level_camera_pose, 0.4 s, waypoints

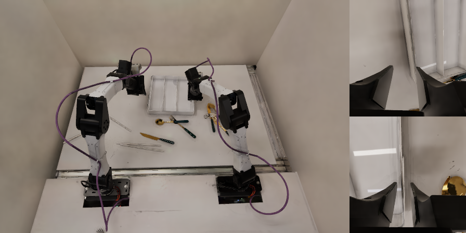R 122 915 673, 3 88 47, 100 -2 -4, 25. L -181 855 670, 33 80 49, 94 -28 -18, 40. Camera 954, 1 86 52, 100 -1 0
R530729418503588547600498496025 L455714418533580549594472482040

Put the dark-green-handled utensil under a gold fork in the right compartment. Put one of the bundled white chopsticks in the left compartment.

R530718419502587550600500497026 L434715406526586545595487470040
